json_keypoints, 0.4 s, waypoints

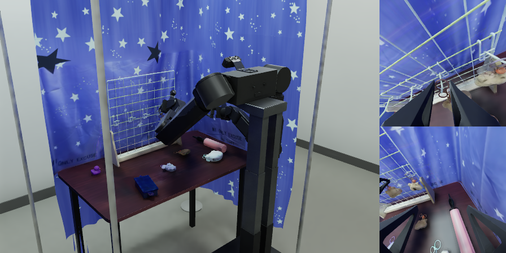R 445 -235 228, 94 -1 -35, -12 -95 -30, 99. L 632 8 260, 91 1 -41, -20 -86 -47, 30. Camera -984 1163 881, 72 -61 -34, -65 -76 0
{"right": {"points": [332.8, -233.6, 269.5, 452.5, -178.4, 245.3, 438.1, -291.3, 210.2]}, "left": {"points": [522.5, 7.4, 309.2, 626.9, -13.0, 248.4, 637.0, 29.7, 271.7]}}

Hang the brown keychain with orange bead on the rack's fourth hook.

{"right": {"points": [331.5, -234.0, 267.3, 451.1, -178.8, 243.1, 436.8, -291.7, 207.9]}, "left": {"points": [523.0, 8.7, 309.7, 625.4, -21.1, 244.7, 639.5, 39.2, 276.6]}}
